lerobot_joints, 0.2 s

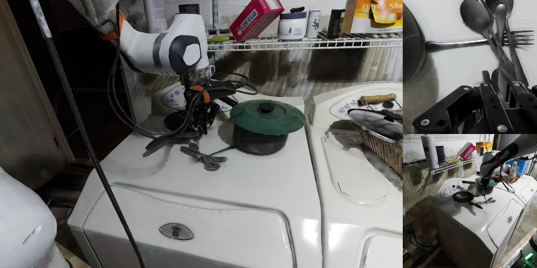R joints -1 1 -2 -132 -3 137 -54, 526 -32 82, 4 -4 -100, -80 59 -6, 17. Camera -18 -369 456, 73 46 -51, 50 -86 -6
{"j1.pos": -0.6, "j2.pos": 1.0, "j3.pos": -2.3, "j4.pos": -131.8, "j5.pos": -2.9, "j6.pos": 136.8, "j7.pos": -53.6, "grip.pos": 20}

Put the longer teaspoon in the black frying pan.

{"j1.pos": -1.2, "j2.pos": -0.7, "j3.pos": -2.8, "j4.pos": -134.9, "j5.pos": 0.2, "j6.pos": 136.2, "j7.pos": -58.0, "grip.pos": 20}
